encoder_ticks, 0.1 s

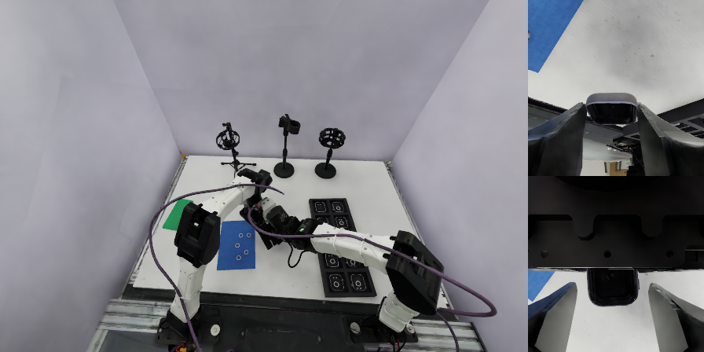R joints 52 100 67 -15 9 10, 287 38 94, 54 44 -72, 63 -77 0, 61. L joints -31 124 106 -76 9 -70, 310 57 85, -13 -9 -99, 64 -77 -1, 44. Camera -77 43 832, 66 2 -75, 0 -100 -3
2642,3187,2813,1882,2155,2159,61,1700,3456,3257,1178,2149,1255,44

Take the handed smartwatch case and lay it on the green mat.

2641,3183,2811,1876,2154,2159,64,1704,3460,3263,1173,2148,1266,0
